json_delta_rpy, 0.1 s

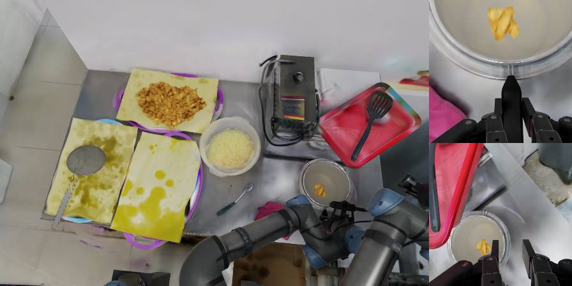R 429 -629 401, 40 -3 -92, -56 -80 -21, 27. L 354 -474 114, 34 -3 -94, -8 -100 0, 24. Camera 164 -45 1307, 37 4 -93, 10 -100 0

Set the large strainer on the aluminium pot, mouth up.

{"right": {"grip": 0.30}, "left": {"grip": 0.05}}
